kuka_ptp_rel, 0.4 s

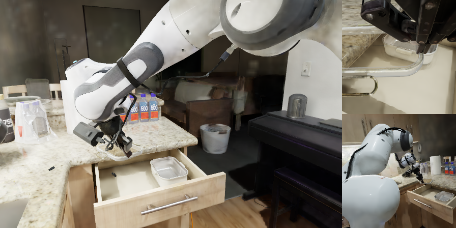R joints 26 43 5 -76 -30 112 116, 673 268 51, 14 -40 -91, -95 -32 -1, 3. Camera 1 427 358, 87 -43 -24, -45 -89 -1

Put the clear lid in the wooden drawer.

PTP_REL {A1 1.53, A2 -0.60, A3 -0.44, A4 -0.33, A5 2.66, A6 -3.28, A7 8.04}
GRIP(0.5)
